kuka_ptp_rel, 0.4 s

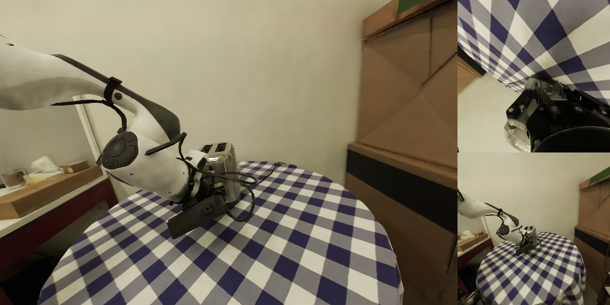R joints 40 74 -43 -102 157 153 -144, 660 -89 48, 67 -10 -74, -30 87 -39, 42. Camera 247 -313 336, 90 34 -27, 32 -94 -14

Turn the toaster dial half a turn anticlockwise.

PTP_REL {A1 0.13, A2 -0.02, A3 -0.07, A4 -0.04, A5 -0.16, A6 -0.04, A7 -0.02}
GRIP(42.4)
